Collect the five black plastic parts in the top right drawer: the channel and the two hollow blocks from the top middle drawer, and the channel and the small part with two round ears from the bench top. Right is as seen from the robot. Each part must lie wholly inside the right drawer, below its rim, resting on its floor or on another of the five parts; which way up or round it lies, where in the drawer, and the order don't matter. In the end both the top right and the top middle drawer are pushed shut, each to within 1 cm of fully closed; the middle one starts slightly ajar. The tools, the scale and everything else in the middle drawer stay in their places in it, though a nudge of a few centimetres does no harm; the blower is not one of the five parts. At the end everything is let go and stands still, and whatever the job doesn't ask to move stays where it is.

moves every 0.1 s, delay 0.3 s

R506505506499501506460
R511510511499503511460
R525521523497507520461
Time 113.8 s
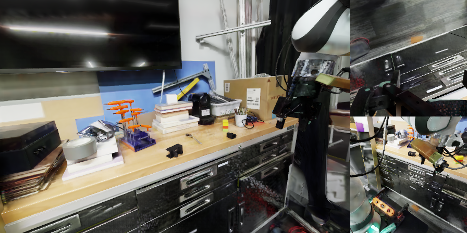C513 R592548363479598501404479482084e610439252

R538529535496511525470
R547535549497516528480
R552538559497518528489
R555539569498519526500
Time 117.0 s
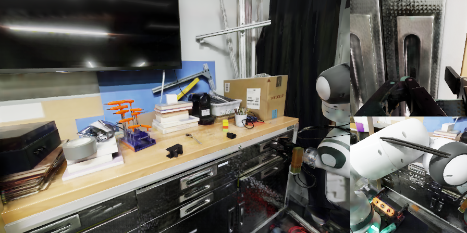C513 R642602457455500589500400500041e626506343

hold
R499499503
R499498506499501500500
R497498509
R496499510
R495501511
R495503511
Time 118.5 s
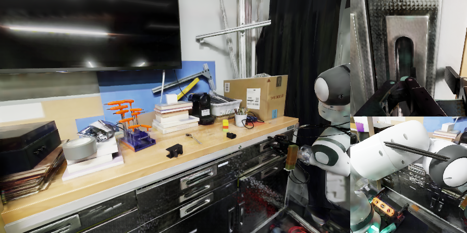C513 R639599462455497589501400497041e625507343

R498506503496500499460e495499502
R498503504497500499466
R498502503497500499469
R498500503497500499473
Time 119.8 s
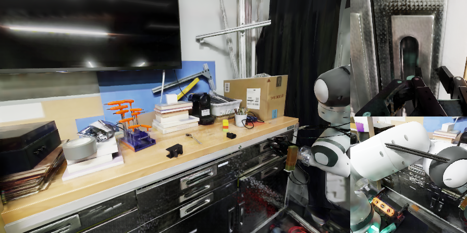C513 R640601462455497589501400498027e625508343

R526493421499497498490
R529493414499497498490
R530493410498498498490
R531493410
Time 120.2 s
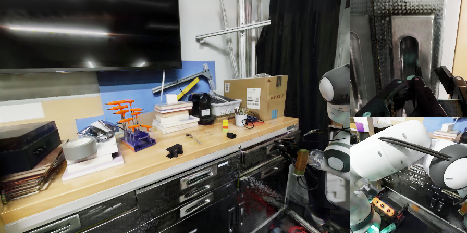C513 R645601451453496588502400496027e629506341

R530493411e526471477
R529493412e527474476
R529493414
R529494418497500499490
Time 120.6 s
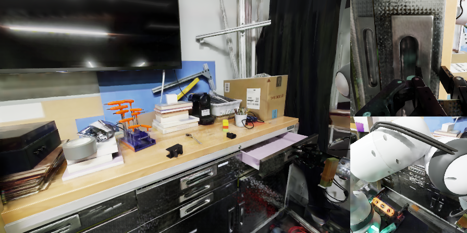C513 R656601430452495588502400496027e636502337

R528495422497501499490
R525495431496501499490
R522496440496501499490
R519498452496502498490
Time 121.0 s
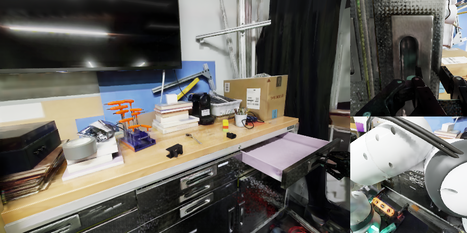C513 R667601408452495588502400496027e644500331

R517499462496502498490
R511499475496501498490
R506499484496501498490
R504499490496500499490
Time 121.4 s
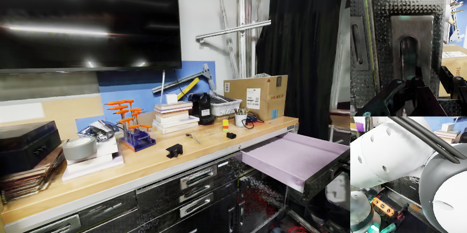C513 R675601392454496589502400497027e650499327

R503499492496500499490
R502499492496500499490
R502499492496500499490
R502499492496500499490
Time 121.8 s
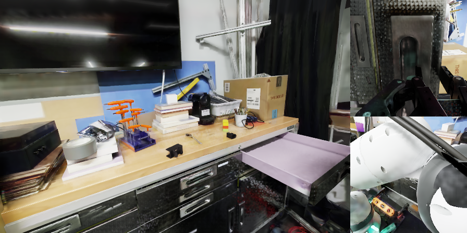C513 R677601389455497589502400497027e651499326

R502499492497500499490
R501499495497500499490
R500499497
hold
R498499501
R497499502
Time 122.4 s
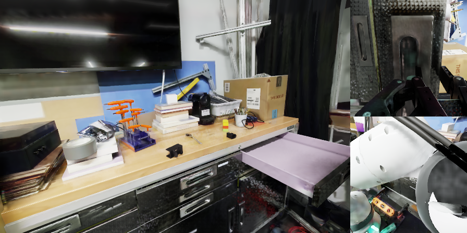C513 R678601387455499589501400499027e651498325

R497499502
R497499502
R497499502
R497499502
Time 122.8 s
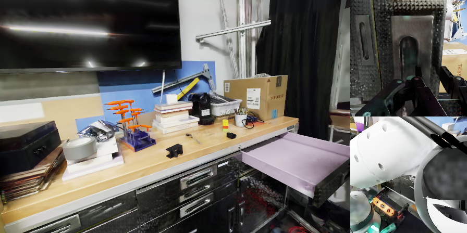C513 R678601386455500589500400500027e651497325

R497499502
R498499502
R498499502
R498499502
R498499502
R498499502
R498499501501499500514
R499499500501499500513
R500500499501499501513
R503500498501500500507
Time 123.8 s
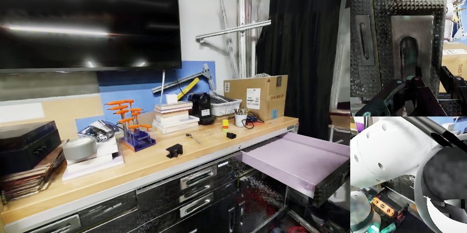C513 R678601386455501590500400501027e650497325

R508502478498499503500
R511504459495498506500
R500489449483497514500
R487475447473497521500
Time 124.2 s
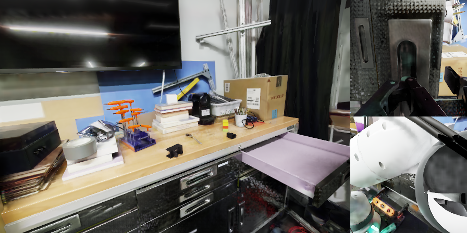C513 R676601387453501588500400501040e650496326

R472461452465499519500
R460453460459499514500
R451455467457500502500
R445458470457501493500e407384452
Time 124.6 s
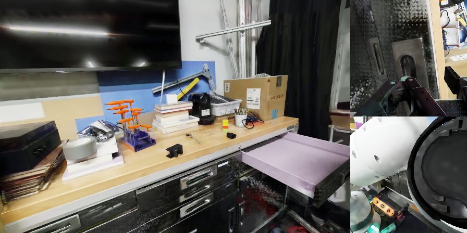C513 R675599373446510584513403520040e647490324

R446463476464501485513e411392429
R449466481471501481513
R453469487479501481511
R458472492484501481500
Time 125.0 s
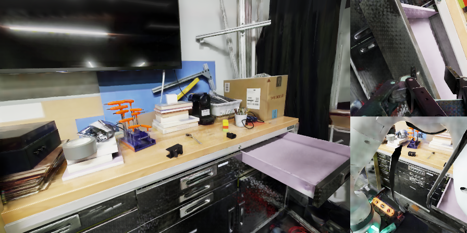C513 R663588362442545568512422562041e628465319

R454471500487501483500
R449468507490501483500
R437466514492499484500
R428466517493498484500
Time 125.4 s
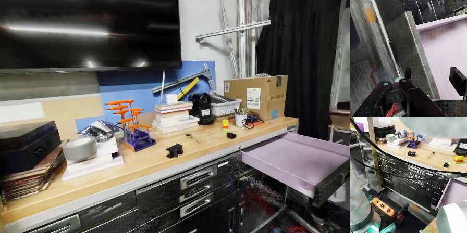C513 R648583358453574548494443582054e611443294

R424474514492497484500
R426484509490497484500
R430496507489497482500
R432505509489498481500
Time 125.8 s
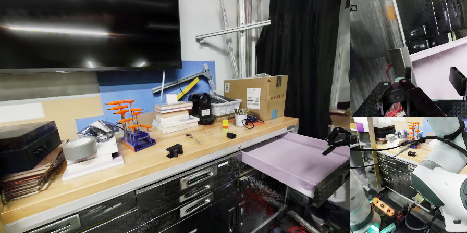C513 R625575361463586534481457588054e612437267

R431511518493498482500
R430515527496497483500
R429520539501497487500
R427523551506497491500
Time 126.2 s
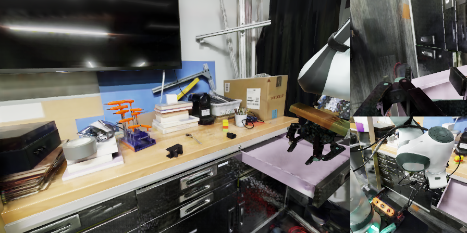C513 R598572363476594523468470590054e604437262

R425526562511498497500
R423529568515498503500
R427534571518500508500
R430538573521501512500
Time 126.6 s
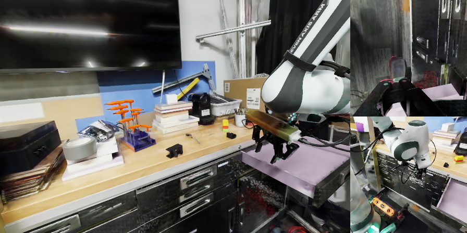C513 R574574371489596527458471586054e595437272

R440546568520502511500
R451554563519503511500
R467563546511503507500
R478568531503503504500
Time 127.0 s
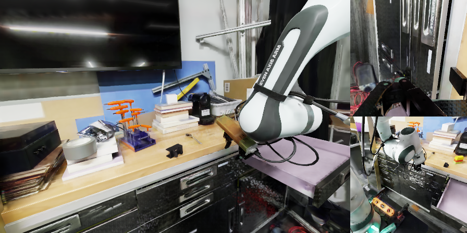C513 R550577387480586547458450576054e588442294

R489553521500503502500
R496533518500503501500e487529529
R500517516e492517515
R502510513
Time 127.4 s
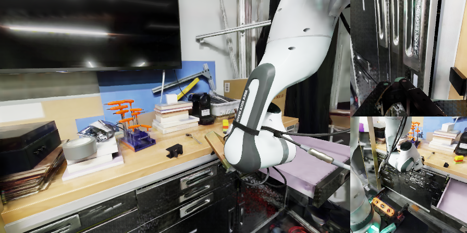C513 R539591396474579556462439569054e579455316

R504507511
R506508510
R506509508
R504509506
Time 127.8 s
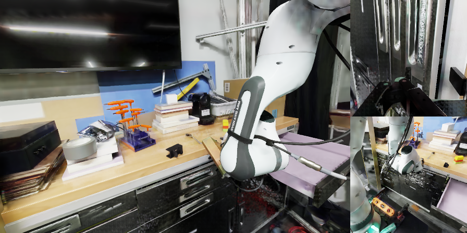C513 R537596398474579556462438569054e577460321

R501506503
R500503501
hold
hold
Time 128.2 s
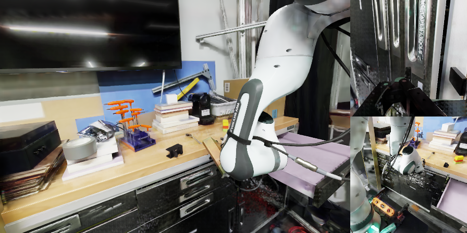C513 R538597400475579556464438570054e577461322

R500498499
R500498499
R500498499
R500498499
R500498498
R500498498
R500498498
R500499498
R501499498
R501499498
R501499498
R501499498
R500499498
R498503503
R496508507
R495513510
R494518512
R495522512
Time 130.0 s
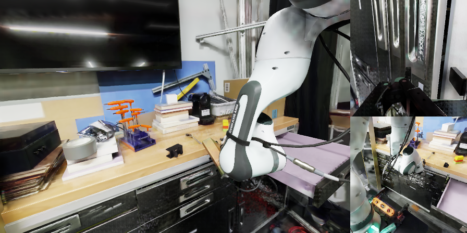C513 R538598401475579557464438570054e576462323

R495525511
R497523508
R499520506
R501517501499500499500
R503515497498500498500
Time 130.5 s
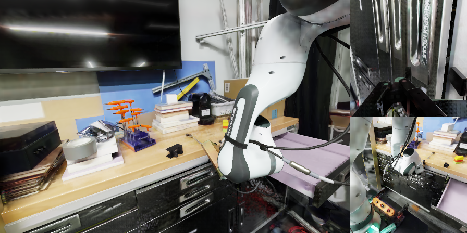C513 R537601401475579556464439570054e575465325

R508515487493500497500
R514517476489500495500
R522519459483499493500
R529520443478499491500
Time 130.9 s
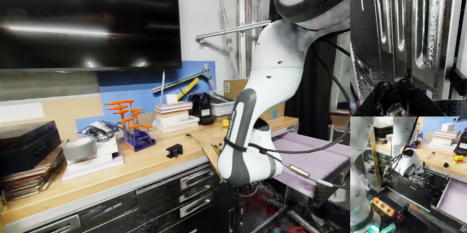C513 R537603401475579556464439571054e575466326

R538521425473499488500
R544521411469499487500
R548519400466498486500
R550518393465497485500
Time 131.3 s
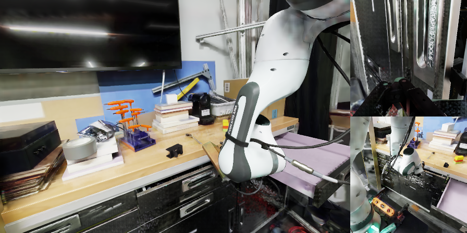C513 R540603396478584549463446576054e576461322

R549516392465496485500
R547514393467495486500
R544512403470495487474
R541511412474495487474
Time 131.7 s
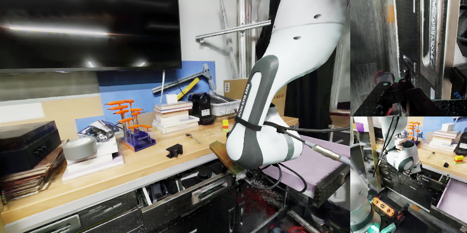C513 R549602376487595528460469586054e579450308

R536511425477496488477
R532512434480498489486
R526513449484499491495
R520512463489499493500
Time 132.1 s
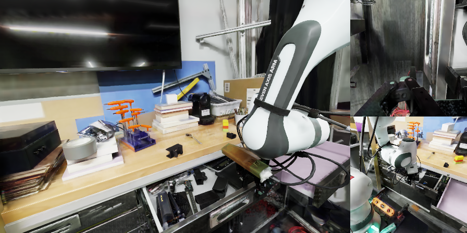C513 R560599355495600506456492589037e585442293

R513513477492498494500
R509513485494498495500
R507513489495498495500
R507513490495498495500
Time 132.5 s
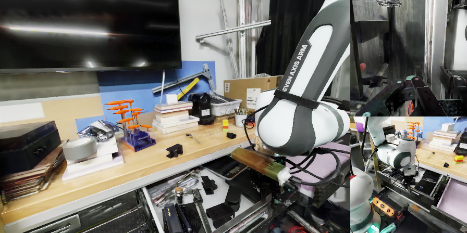C513 R566598343499600495457504590027e590439287

R507513490495498495500
R507513490495498495500
R507513490495498495500
R507513490495498495500
R509501486494495494500
R511488483492492493500
R497479500495483496500
R481471524501475500500
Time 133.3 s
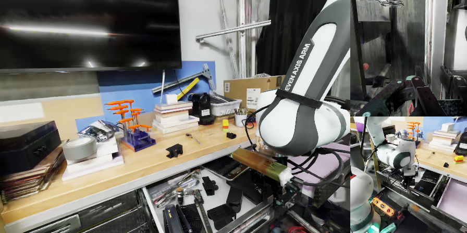C513 R567598342500600494457505590027e591439286

R467474547505468504540
R460481558507464504540
R460495560506465503540
R460507560506467502534
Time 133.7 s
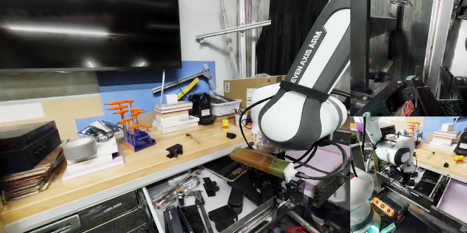C513 R564594342502600492443508582029e593438283

R471524547503476500525
R482536534501484497516
R492534523500491496508
R497525517500494496500
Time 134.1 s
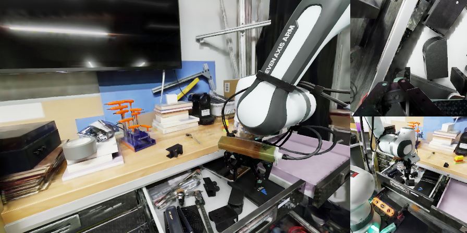C513 R551589355497600500420498560060e589439285

R499515515500496498500
R499507514500497499500
R499504513500497499500
R500503512501497499500
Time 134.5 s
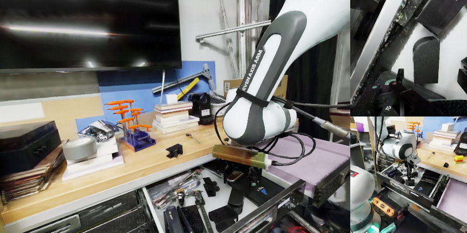C513 R548596359499600499416500554073e581442293

R501504510
R502504507
R503504504
R503502503
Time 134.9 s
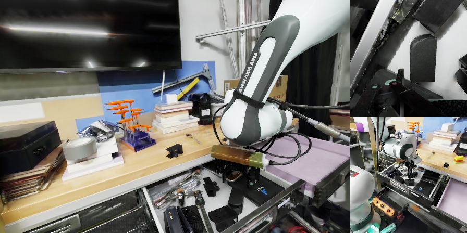C513 R547596361499600500415499553073e580443294

R503500501
R502499501
R502498500
R501498500
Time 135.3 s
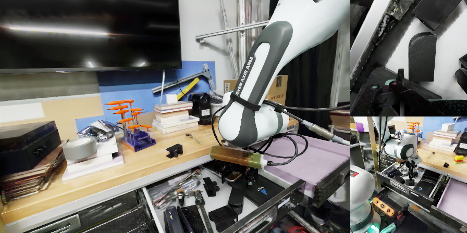C513 R547598362500600500414500552073e578444296

R501498499
R500498499
R501498499
R501498499
R501498499
R500498498
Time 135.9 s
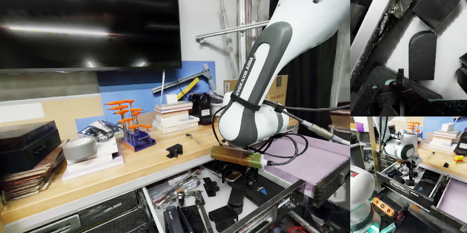C513 R548598362500600500414500552073e578444296

R500498498
R500499498
R501499498
R501500497
R501500497
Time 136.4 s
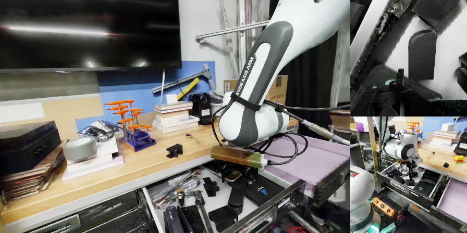C513 R548598363500600500414500551073e578444296

R501500498
hold
hold
hold
hold
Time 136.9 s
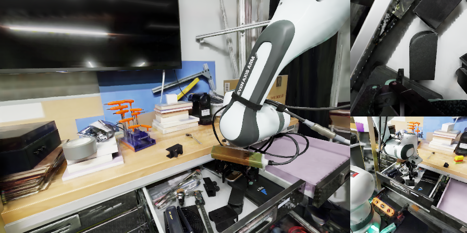C513 R548597362500600500414500551073e579444296

R499507501501500501500
R500514502502499502500
R500521501
R501527498500499501500
R499530498
R498531500
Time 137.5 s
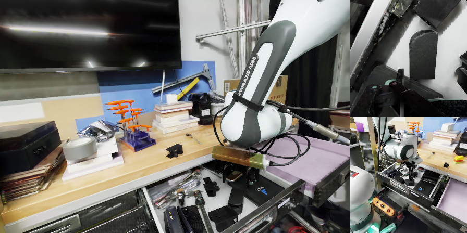C513 R548598362499600502414499552073e578444296

R497532499498498499500
R498532498497498499500
R496525501
R495518504
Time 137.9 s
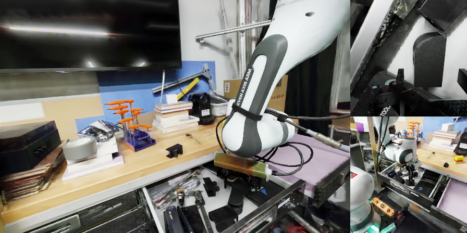C513 R549604361499600502414499552073e576446300

R494512506
R494509506
R494507506500499501480
R494507505500499501480
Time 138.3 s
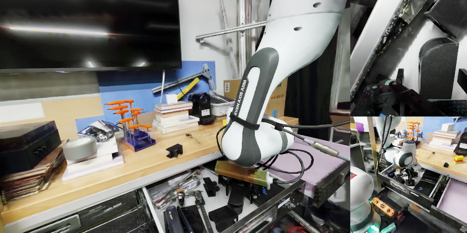C513 R550609359501600500414501551073e573449303

R495507504500499501460
R497506503500499500460
R499504502500499500460
R500502501500500500460
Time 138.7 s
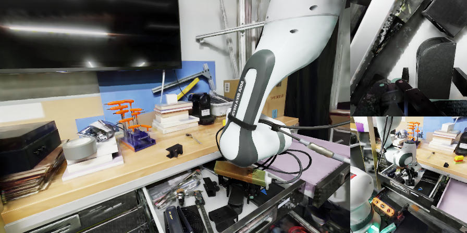C513 R549610360500600500414500551056e572449304

R501502499500500500460
R501502498499500500460
R502502497
R502502497
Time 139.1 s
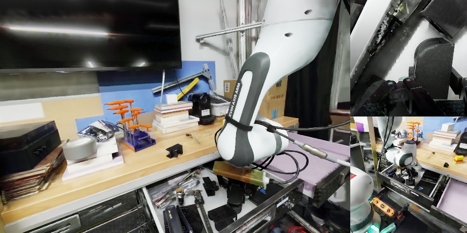C513 R548610361500600500414499550045e572450305

R502502497
R502502497
R502502497
R504492490497500498490
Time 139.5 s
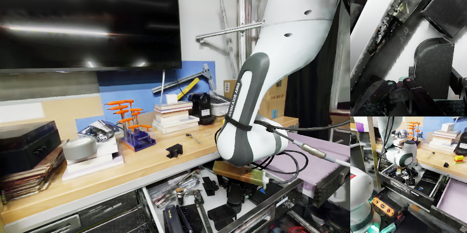C513 R548610362499600500414499550045e572450305

R506481484495499496490
R508456485495501495490
R509432489497503495490
R517414504504513499490
R526407514510523503490
R543425516513531506490
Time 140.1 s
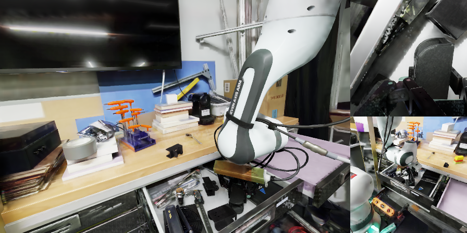C513 R550608360502600497413503549045e574448302

R554446513514536508490
R561468507512538508490
R562480506511539507490
R559487505511539507490
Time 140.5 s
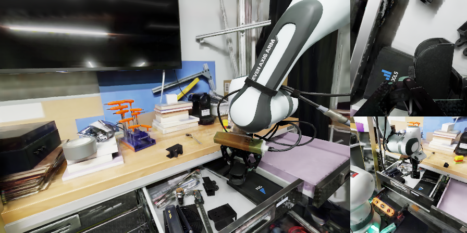C513 R556586370501600508425495566045e587440290

R556488506510539508490
R554489506510539508490
R553490507510539509490
R553490506510539509490
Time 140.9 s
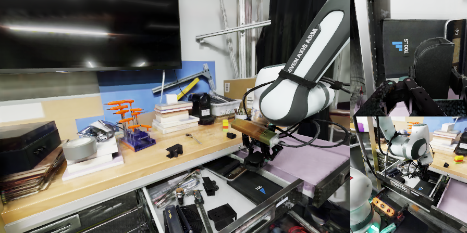C513 R576580376500598519456483588045e597438284

R552492506510539509490
R551494506509539509490
R550497506509539510490
R550499507508539510490
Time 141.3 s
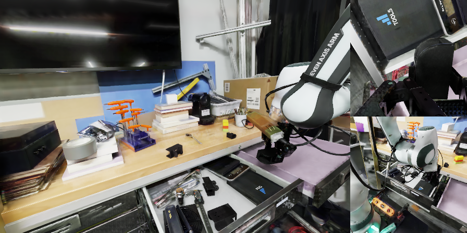C513 R593579381502596528494472596045e600438284

R551501509508540511490
R555502510508540511490
R558502512508541511490
R557507507507540511490
